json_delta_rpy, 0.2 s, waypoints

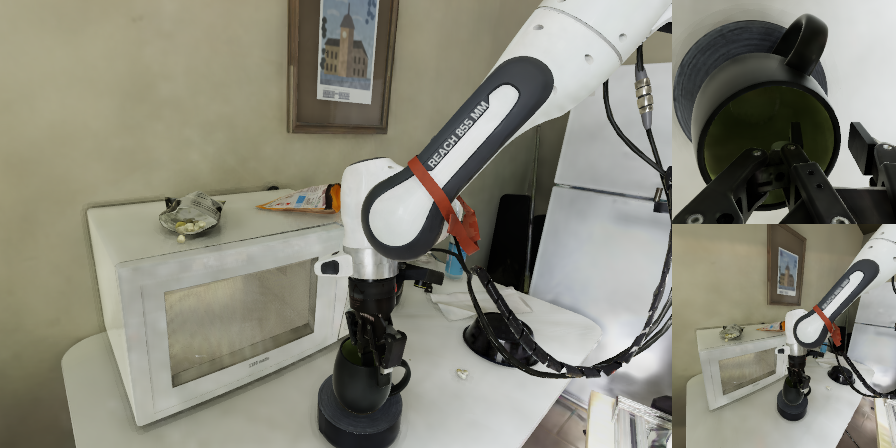R 426 118 133, -19 8 -98, -90 39 20, 40. Camera 197 552 534, 57 -76 -29, -79 -61 5

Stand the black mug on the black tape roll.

{"arm": {"position": {"x": 0.0, "y": 0.0, "z": 30.0}, "rotation": {"roll": 0.3, "pitch": 0.3, "yaw": 0.2}, "grip": 0.50}}
